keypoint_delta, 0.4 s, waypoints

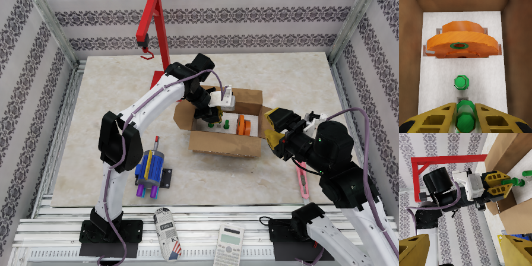R 170 633 379, -59 29 75, 16 96 -24, 60. L 51 791 506, 56 82 -9, -15 0 -99, 13. Camera 956, -2 87 49, 100 2 0

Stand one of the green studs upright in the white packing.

R499500499500496502501505499 L500512501504499517499499492
